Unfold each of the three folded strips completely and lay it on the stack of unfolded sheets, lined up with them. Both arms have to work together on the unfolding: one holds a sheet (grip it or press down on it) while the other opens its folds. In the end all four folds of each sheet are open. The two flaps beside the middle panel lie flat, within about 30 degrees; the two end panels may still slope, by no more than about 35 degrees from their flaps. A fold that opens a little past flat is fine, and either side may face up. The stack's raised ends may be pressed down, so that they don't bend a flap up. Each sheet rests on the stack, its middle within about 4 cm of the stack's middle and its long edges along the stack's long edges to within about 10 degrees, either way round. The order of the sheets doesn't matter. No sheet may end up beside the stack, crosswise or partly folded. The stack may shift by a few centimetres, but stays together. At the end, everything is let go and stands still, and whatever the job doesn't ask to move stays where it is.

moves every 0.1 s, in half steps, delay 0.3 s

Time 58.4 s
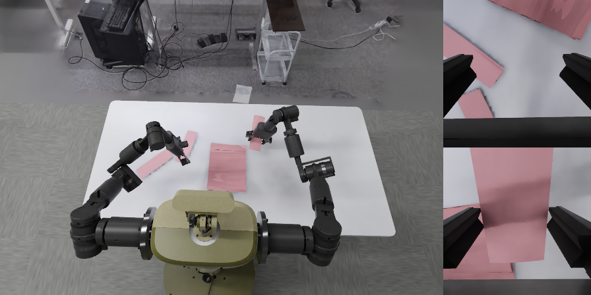C562 R552820426485597519594520473066e596762352 L462806395528595510533500406079e391768360

R451466491501538517500e483514492
R454466491500538518500e480512495
R457466491500536518500e483512492
R460468488500534518500e484512494
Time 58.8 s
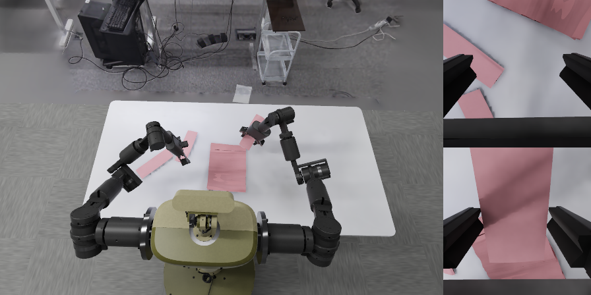C562 R541812424480595526579531447066e593765351 L462806395528595510533500406079e391768360

R461468489500534518500e484512494
R467470489500532518500e484510494
R471470490498528517500e486510495
R474472490497526516500e486506495
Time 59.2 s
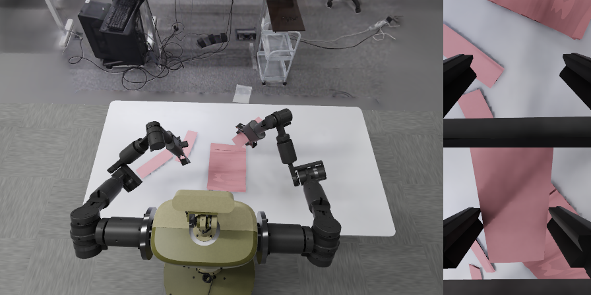C562 R533805422475591532556541428066e589768350 L462806395528595510533500406079e391768360

R475474491497526516500e488508495
R478478491498522514500e491508495
R483482492499518513500e493508493
R487484494499516510500e494508495
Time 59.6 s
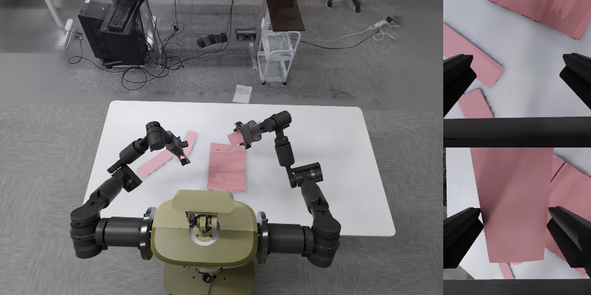C562 R527799420471589536534545417066e586769349 L462806395528595510533500406079e391768360

R490488493498512509500e494504497
R491492495499508507500e494504497
R496496499e497502497
Re499500501
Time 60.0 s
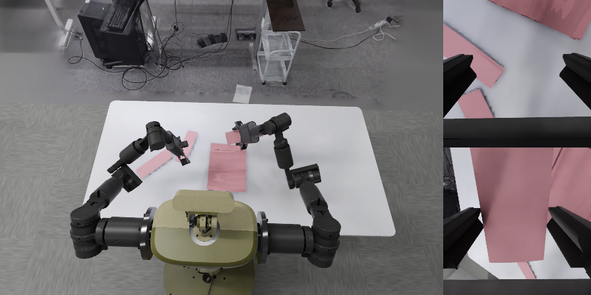C562 R525796419468586539520546414066e585771348 L462806395528595510533500406079e391768360

hold
hold
hold
hold
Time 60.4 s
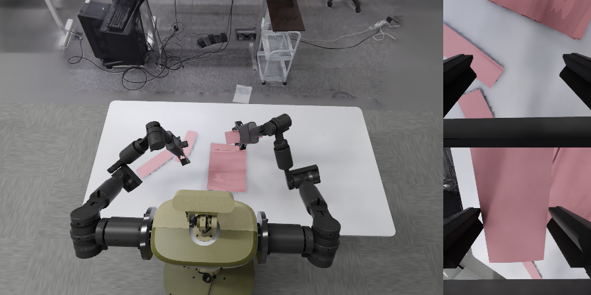C562 R524795418467586539518546413066e584771348 L462806395528595510533500406079e391768360

L507500498500502497500e500504497
L525502496501508490500e501512493
L549506493502514483500e503522484
L572506489501520474500e506532478
L589502488505524467500e507542471
L599496489509526460500e508548464
L602488495513526455500e509552457
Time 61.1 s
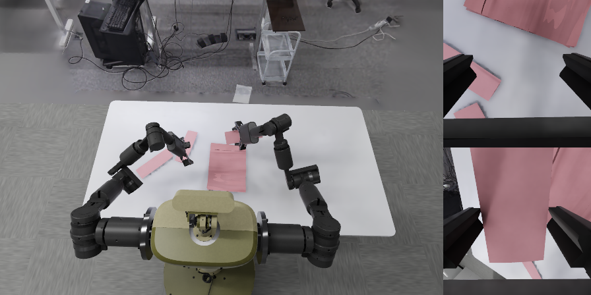C562 R524795418467586539518546413066e584771348 L471806394540591508523499403079e392773357

L598480502517522454500e512554451
L591472509523516453500e513554447
L579466520526510453500e513552444
L562462529529506456500e511548443
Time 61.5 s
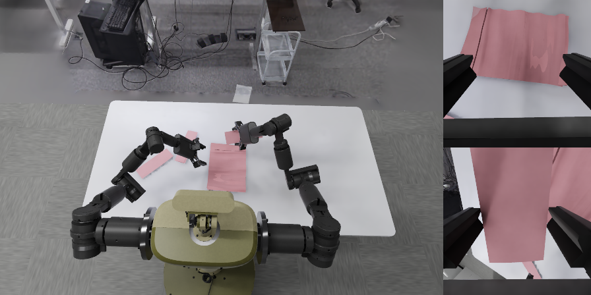C562 R524795418467586539518546413066e584771348 L493804394568573506503506400079e394782349

L544462537529500462500e511542443
L528466544528494466500e510538444
L512472546528490472500e509534446
L499478543526486477500e507530450
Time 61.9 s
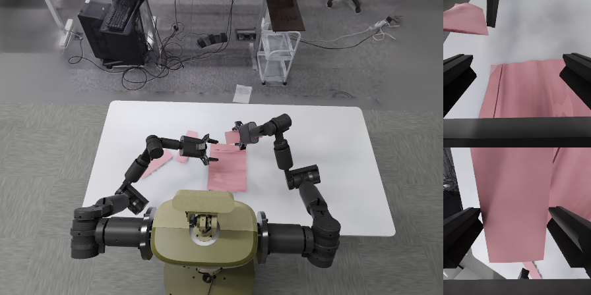C562 R524795418467586539518546413066e584771348 L506796400588546515502527404079e396792338

L495484536519486482500e506524457
L492492527514490488500e506516470
L494496516508494494500e503508484
L497498506e503502494
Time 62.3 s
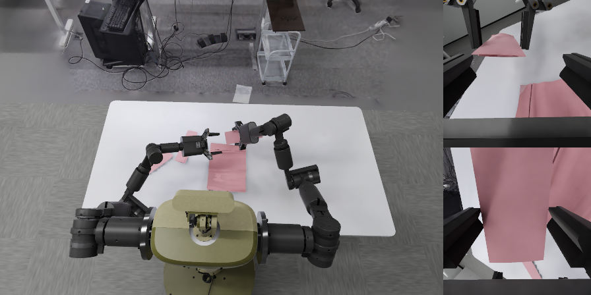C562 R524795418467586539518546413066e584771348 L508791409592525529516543411079e397798328

hold
hold
hold
hold
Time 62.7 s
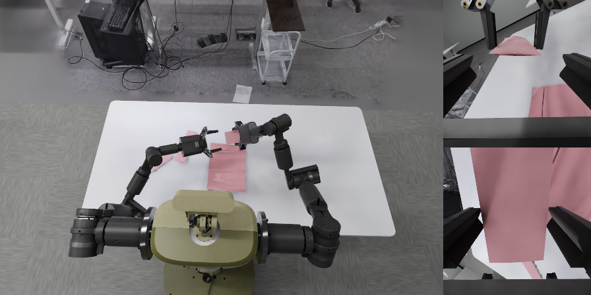C562 R524795418467586539518546413066e584771348 L507790411592522532520546413079e398800325

L512502505
L522502509
L523500510
L522500509503500500500e490492518
L517500508e481492518
L513504506
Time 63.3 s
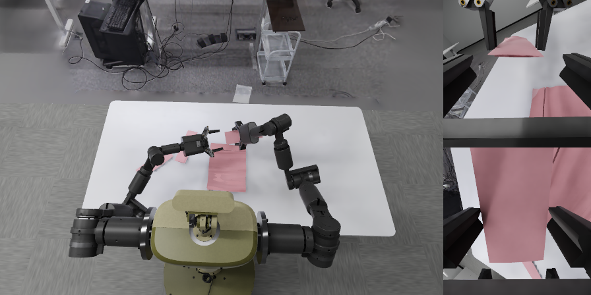C562 R524795418467586539518546413066e584771348 L510791412592522532520546413079e399799327

L514502505
L513504506
L512502505e489494515
L510502504e484492515
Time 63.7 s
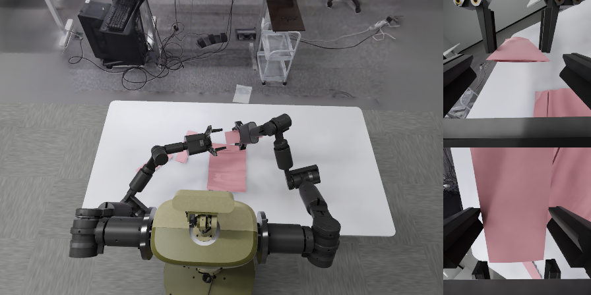C562 R524795418467586539518546413066e584771348 L514791413592521533520547414079e398798329

L510504504
L510502504
L507502504
L506500503e489494512
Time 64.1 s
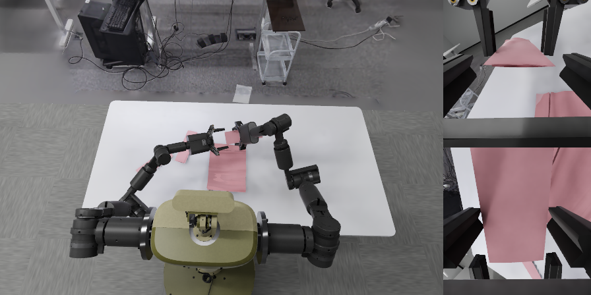C562 R524795418467586539518546413066e584771348 L516792414592521533520547414079e398796331

L507500501e486494512
L506502503
L506502503
L504502501
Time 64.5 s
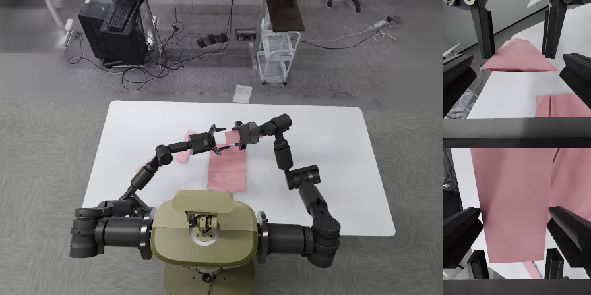C562 R524795418467586539518546413066e584771348 L518792415592521533520547414079e398796333

L504500501
L504500501e489494509
L504502501e486494512
L503502503
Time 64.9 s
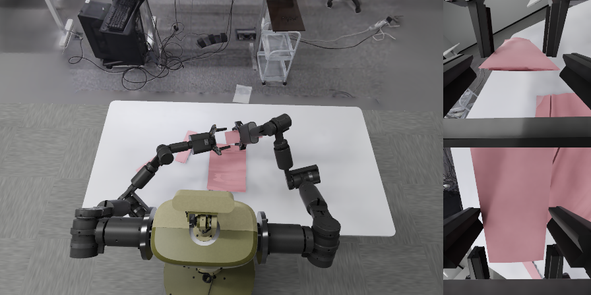C562 R524795418467586539518546413066e584771348 L518792415592521533520547414079e397795334

L503500503
L504500501
L506502503
L506502503
